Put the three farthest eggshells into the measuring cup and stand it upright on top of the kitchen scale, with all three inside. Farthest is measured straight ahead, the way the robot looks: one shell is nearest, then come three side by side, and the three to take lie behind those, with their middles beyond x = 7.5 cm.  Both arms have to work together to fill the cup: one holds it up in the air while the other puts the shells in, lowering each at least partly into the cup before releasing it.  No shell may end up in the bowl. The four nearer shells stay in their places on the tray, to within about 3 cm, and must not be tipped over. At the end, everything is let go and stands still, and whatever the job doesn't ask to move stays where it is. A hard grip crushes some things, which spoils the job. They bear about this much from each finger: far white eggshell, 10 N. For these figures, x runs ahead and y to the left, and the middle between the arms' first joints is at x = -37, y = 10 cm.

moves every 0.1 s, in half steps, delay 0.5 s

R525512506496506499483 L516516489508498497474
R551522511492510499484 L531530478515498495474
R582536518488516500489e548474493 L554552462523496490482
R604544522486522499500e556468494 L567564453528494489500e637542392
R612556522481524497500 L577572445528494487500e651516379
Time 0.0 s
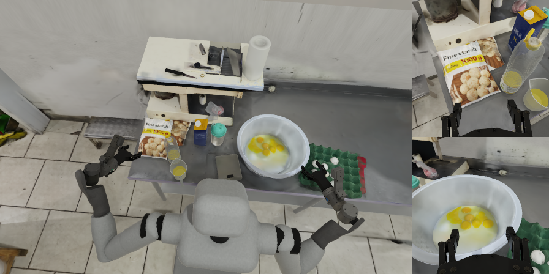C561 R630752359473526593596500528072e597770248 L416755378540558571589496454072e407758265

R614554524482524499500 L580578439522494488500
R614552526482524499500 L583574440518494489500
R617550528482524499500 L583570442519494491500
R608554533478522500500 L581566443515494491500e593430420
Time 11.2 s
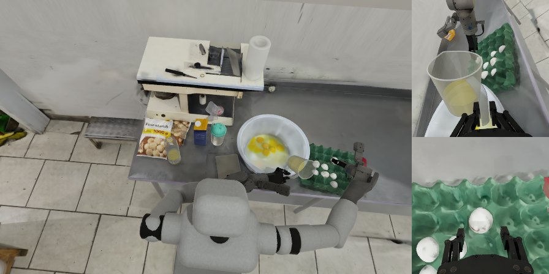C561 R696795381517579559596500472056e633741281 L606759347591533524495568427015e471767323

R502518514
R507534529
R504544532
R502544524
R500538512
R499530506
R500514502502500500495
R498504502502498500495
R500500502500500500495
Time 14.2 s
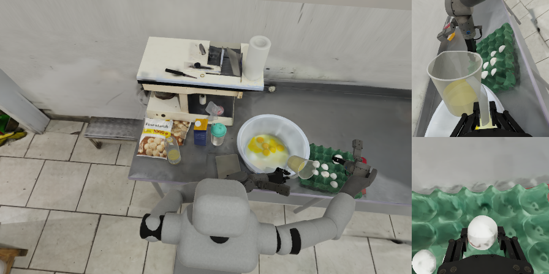C561 R697798386517579559596500472044e632740287 L606759347591533524495568427015e471767323

R496474489508496499500
R492450477513490496500
R482424457515484493500
R466408447517480495500
R454404439513478496500
R442410437509478496500
R436410436508478497500
R434410437508480499500
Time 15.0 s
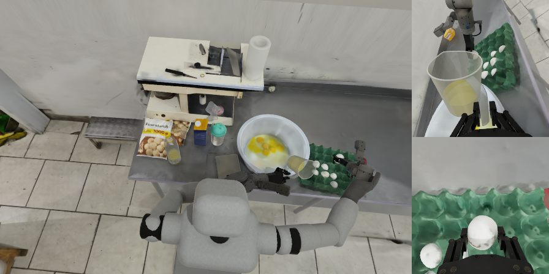C561 R695790384515574565597501477044e633740279 L606759347591533524495568427015e471767323

R436412436506480499500
R434412439508480499500
R428416440510480498500
R422424437510480498500
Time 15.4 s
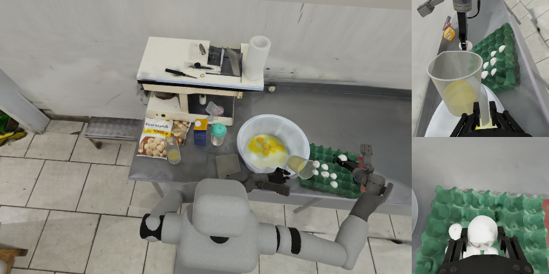C561 R686772375506567574600501490044e635738262 L606759347591533524495568427015e471767323

R413434436510482498500
R407442437510482500500e468498437
R400456439510482500500e461498432
R397470437508482499500
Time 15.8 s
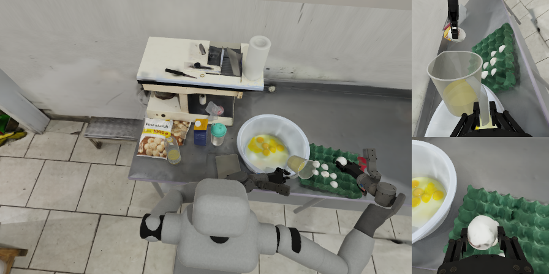C561 R669751361493562578600501508044e632737248 L606759347591533524495568427015e471767323

R393486450508484501500
R396500462508486501500
R421518482506492501500e453506456
R449526499e466490459
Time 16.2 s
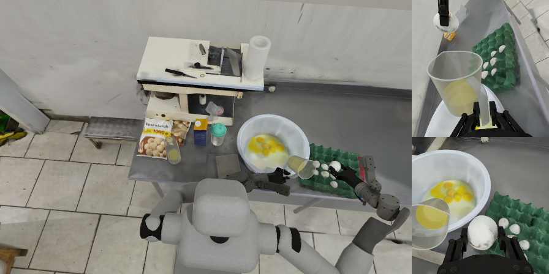C561 R653738350482556581598501521044e627738238 L606759347591533524495568427015e471767323

R478526500
R489512498
R500502500
hold
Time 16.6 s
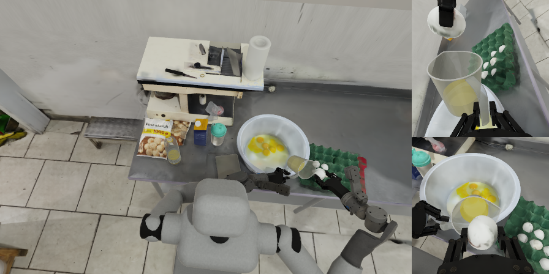C561 R629735340471550582594500533044e616743227 L606759347591533524495568427015e471767323

hold
R501518516
R498534533
R496544543
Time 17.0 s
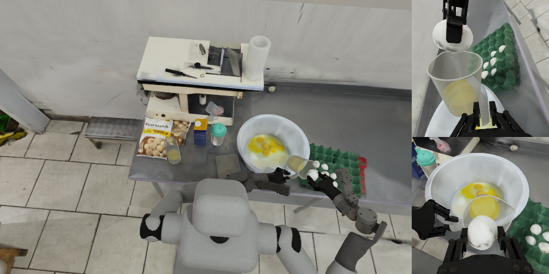C561 R624738340471550581594500534044e612742223 L606759347591533524495568427015e471767323

R494548548e517502517
R493540540e515500514
R489532530
R495516517500500502514
R499506506500500500509
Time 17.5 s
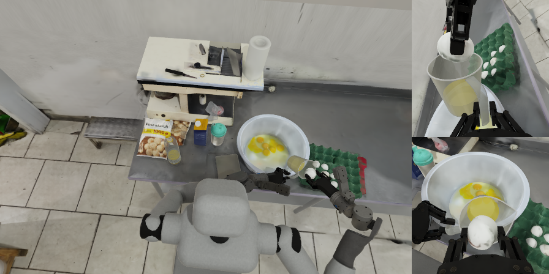C561 R624742344471550582594499533044e613742224 L606759347591533524495568427015e471767323

R502500502500500500505
hold
hold
hold
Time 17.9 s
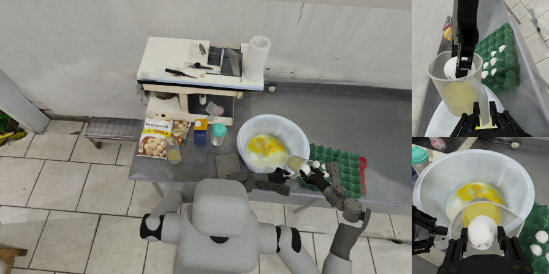C561 R622749351471550582594500534046e615743227 L606759347591533524495568427015e471767323

hold
R507482482
R514462465
R537446449502506500500
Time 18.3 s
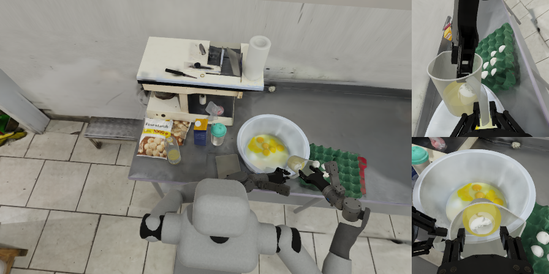C561 R622750352471550581594500534054e615743227 L606759347591533524495568427015e471767323

R554440439502510500500
R591472465504522499495 Le493488518
R615506497506532501495 Le492486522
R620536521509536503495 L498504498494500499490
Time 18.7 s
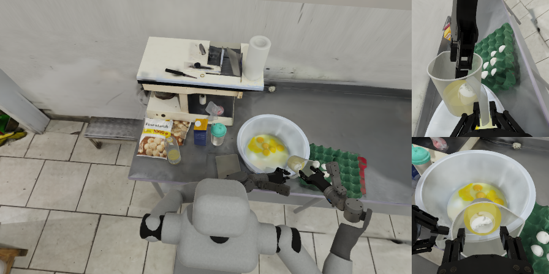C561 R623747350470550581594500535054e615743227 L606759347591533524495568427015e471767324

R614550532509536503500e502526522 L501504492485500497490
R595568544503534504500e505528530 L504504487478500492490
R580580551498530502500 L505502485472500489490
R551594560494526503500 L505506485470500489490e498510486
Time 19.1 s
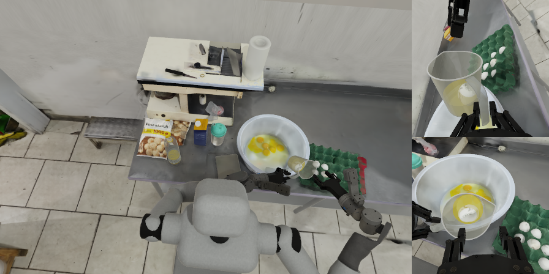C561 R637740342479548585597499525051e613741224 L606758347592532524496568426015e471766324

R532602565491524504500 L506504487470500489490e496508491
R508608568487518504500 L504506489472500491490
R496608568484514503500 L502506489472498491490
R494608568476512504500 L504502489476498492490
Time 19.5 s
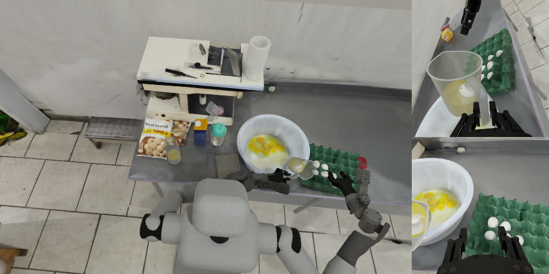C561 R659751349501545589600499499048e613747229 L606759345593532521498560420015e471767323

R497604572471510507500 L504502491482500493490e494500503
R506578568463506509500 L503500495491500496490e489492518
R511562561455502510500 L498504500
R515530548465502506500
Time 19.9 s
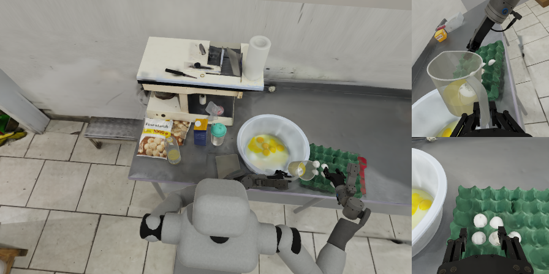C561 R666772361515552584598500482048e615753239 L607760343595528514501542409015e471770319

R512516534475502507500
R505506517489500504500
R503498508 Le495490517
Le495492515
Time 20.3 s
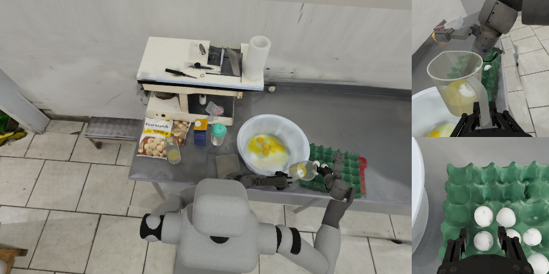C561 R666793374516572567597500476048e622755255 L608760341596526512503533406015e471771318

hold
hold
hold
hold
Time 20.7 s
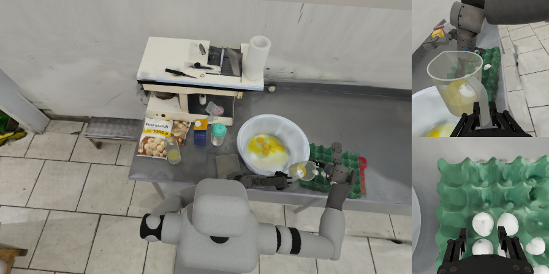C561 R668796379514582556597500475048e628750269 L607760341596526512503533406015e470770318

hold
hold
hold
R503518508492500501500
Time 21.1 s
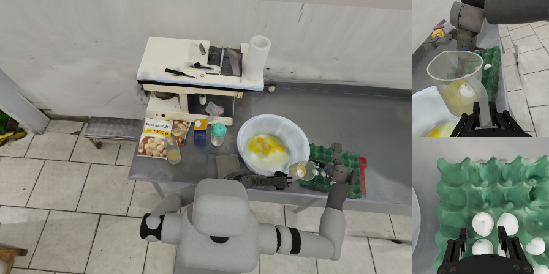C561 R668796379514582556597500476048e629750269 L607760341596526512503533406015e470770320

R507536517486500502500
R507542515484500503500
R504538509484500503500
R503532504488500502500
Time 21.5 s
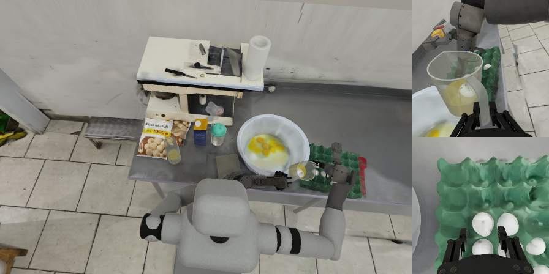C561 R668796379514582556597500476048e629749270 L607760341596526512503533406015e470769320

R502524502492500501500e509484517
R502514500496502501495e509484504
R506504497498502498495
R502502500500500500495
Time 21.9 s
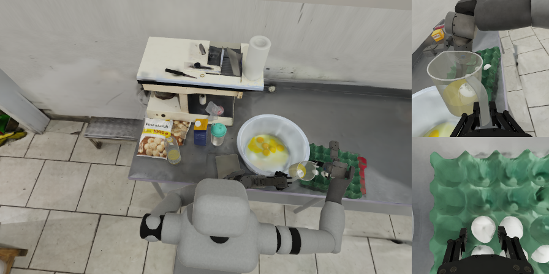C561 R668803381512587548597500476048e630747275 L607760341596526512503533406015e470769320

R502500500500500500495
R500500500500500500495
R502500500500500498495
R502500500500500500495
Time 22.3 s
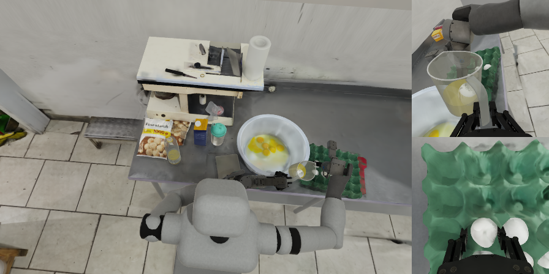C561 R668807382511589544597500475046e631745279 L607760341596526512503533406015e470769320

R500500500500500500495
R500500500500500500495
R500500500500500500495
R498500500500500500508
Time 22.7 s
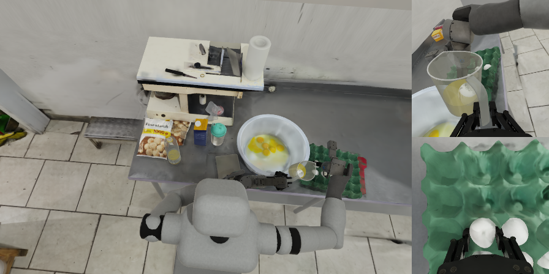C561 R668808382511589544597500475039e631745279 L607760341596526512503533406015e470769320

hold
R498476500510500498500
R500450500519500494500
R499420486529496493500
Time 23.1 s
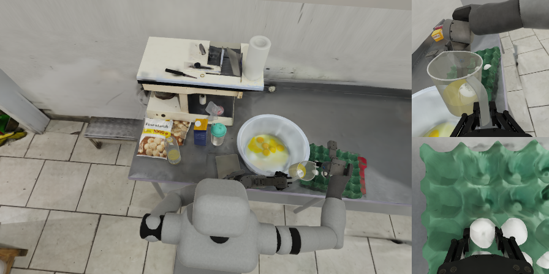C561 R669808382511589544597500475038e631745279 L607760341596526512503533406015e470769320

R495404470535492492500
R495396452531486492500e508466387
R490394443526482495500e505456393
R497392438517478495500
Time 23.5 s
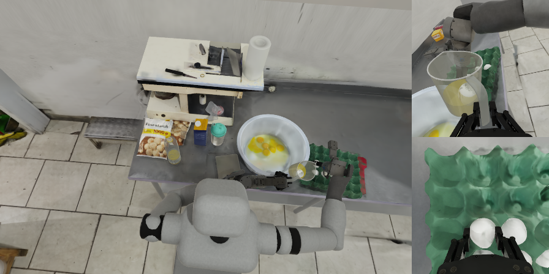C561 R668806382512588546597500475038e631745277 L607760341596526512503533406015e470769320

R497392438513476496500
R498390442511476496500
R492390443510476498500
R479394441510474498500
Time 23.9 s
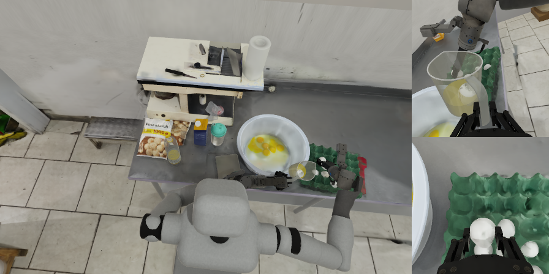C561 R667783377511572568598502483038e632742258 L607760341596526512503533406015e470769320

R467396441512474498500
R443412441512476500500
R425424444514478499500
R407442448512480500500
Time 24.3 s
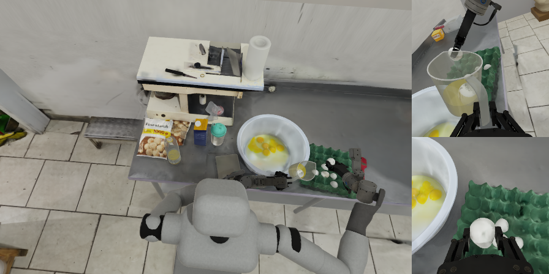C561 R665764367500565576600502499038e632735245 L607760341596526512503533406015e470769320

R398454451512482500500
R394478462511484502500
R397496472509488503500e455512453
R423514488504494501500e465502464
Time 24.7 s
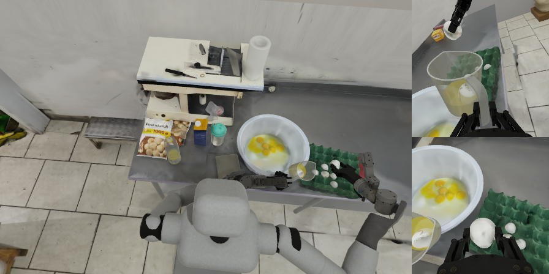C561 R657743355485559579598501518038e630731237 L607760341596526512503533406015e470769320

R451530499
R474520503
R488506500
hold
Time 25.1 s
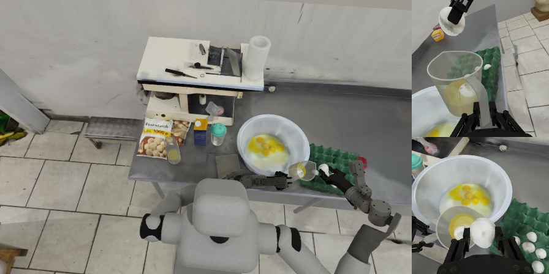C561 R634734345473551582595500532038e621736228 L607760341596526512503533406015e470769320

hold
hold
R494514513
R492530526
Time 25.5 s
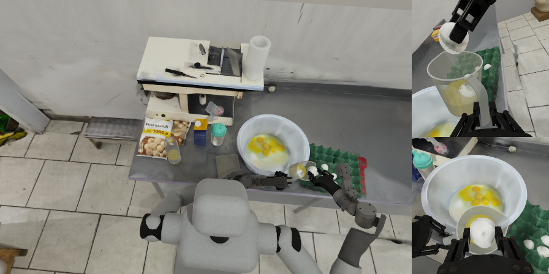C561 R625737344471550582594500533038e616737224 L607760341596526512503533406015e470769320

R488542533
R488546535
R489540526
R491534520
R498520511500498500514
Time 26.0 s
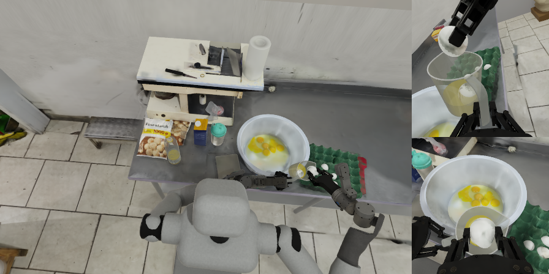C561 R625739346472550582594500533038e616738224 L607760341596526512503533406015e470769320

R501508504500498500510
R502502500500500500506
hold
hold
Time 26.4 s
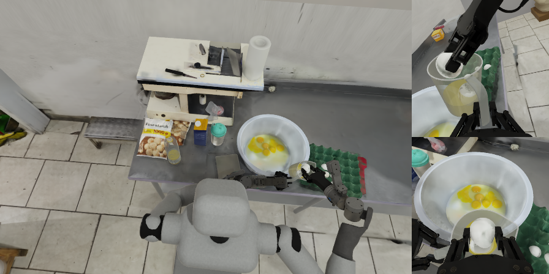C561 R623747352471550582594500533038e617739226 L607760341596526512503533406015e470769320

hold
hold
R505478485
R511454470
